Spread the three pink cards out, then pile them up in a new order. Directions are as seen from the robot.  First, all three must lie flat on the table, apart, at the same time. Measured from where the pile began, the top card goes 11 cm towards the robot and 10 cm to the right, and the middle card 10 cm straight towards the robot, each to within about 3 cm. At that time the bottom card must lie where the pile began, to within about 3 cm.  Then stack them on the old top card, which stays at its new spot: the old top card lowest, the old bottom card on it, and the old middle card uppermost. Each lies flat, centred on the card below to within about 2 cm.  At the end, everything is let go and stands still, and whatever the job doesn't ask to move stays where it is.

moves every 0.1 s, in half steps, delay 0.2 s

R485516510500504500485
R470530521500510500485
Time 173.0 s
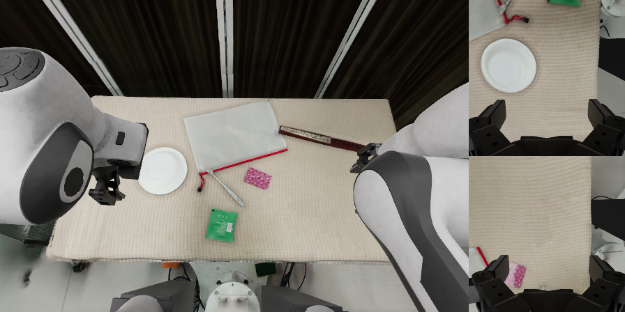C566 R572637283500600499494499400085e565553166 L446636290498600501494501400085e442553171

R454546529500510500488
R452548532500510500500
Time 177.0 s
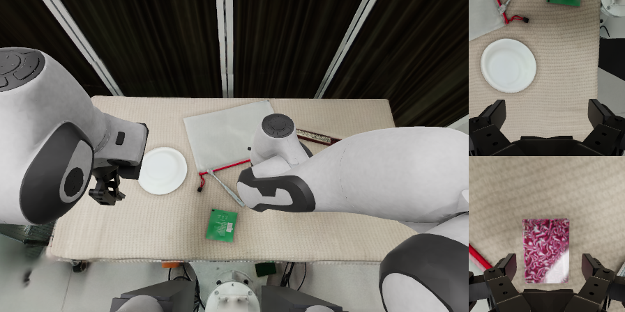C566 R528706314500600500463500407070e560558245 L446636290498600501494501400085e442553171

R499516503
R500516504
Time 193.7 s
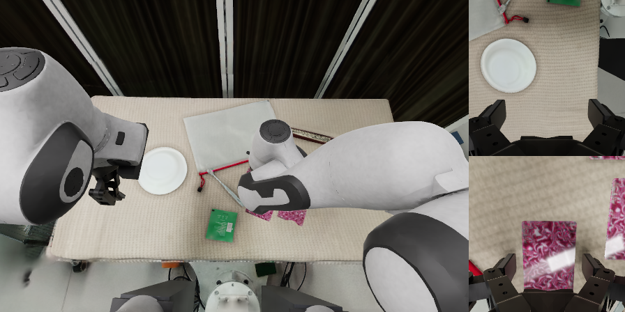C566 R527710314500600499464499407070e559560249 L446636290498600501494501400085e442553171

R500500500502500499481
R498496501502500499481
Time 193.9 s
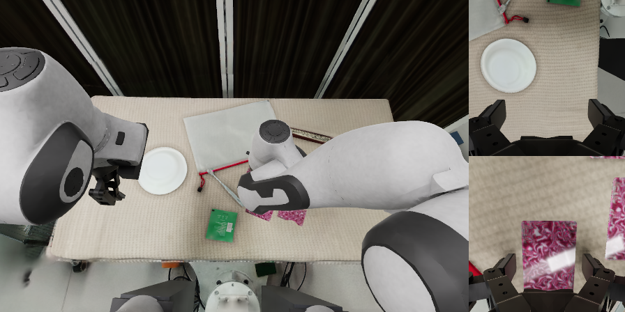C566 R527711314500600499464499407070e559560249 L446636290498600501494501400085e442553171

R500494500500500500484
R501496497500500500493
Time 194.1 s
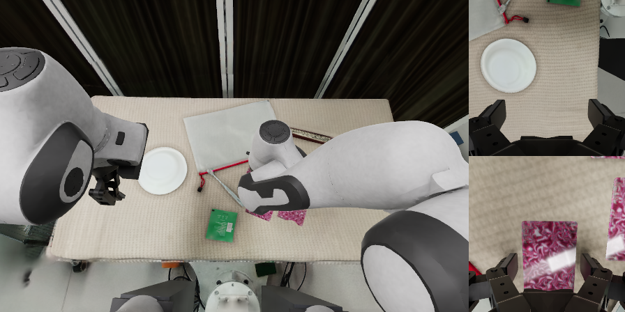C566 R527711314500600500464500407058e559560249 L446636290498600501494501400085e442553171

R500496500
R500492500
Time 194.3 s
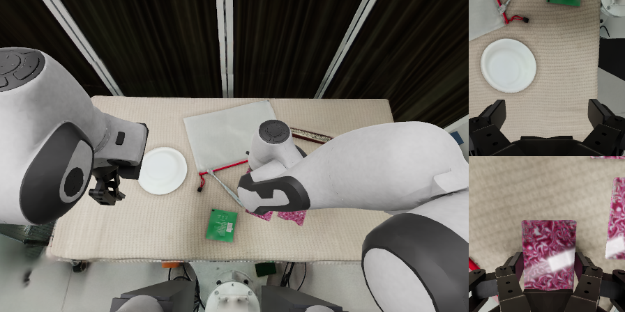C566 R527710314500600500465500407054e559560249 L446636290498600501494501400085e442553171

R499490498
R499490496
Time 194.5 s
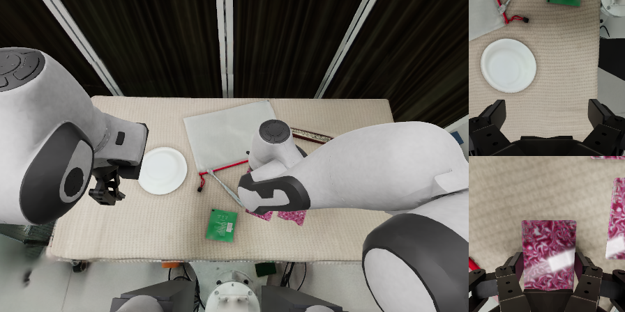C566 R527710314500600500465500406054e559560248 L446636290498600501494501400085e442553171

R516482481
R533474465
